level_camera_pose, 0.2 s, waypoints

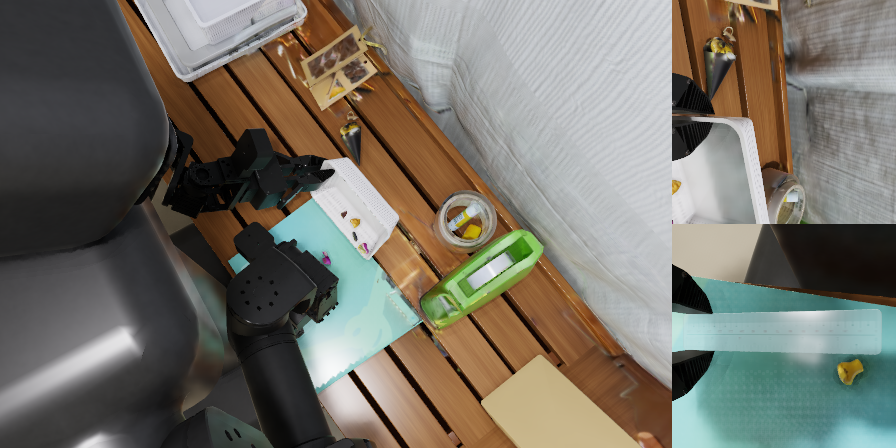R -51 1062 91, -3 98 -19, 69 16 70, 30. L -17 1019 339, 84 47 28, 35 -8 -93, 3. Camera 1104, 0 97 23, 100 0 0
R487765273497598481569516570030 L496755335584547528535492407003

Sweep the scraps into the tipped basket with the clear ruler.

R486767273497598480568517571000 L496754335585544529536492407000
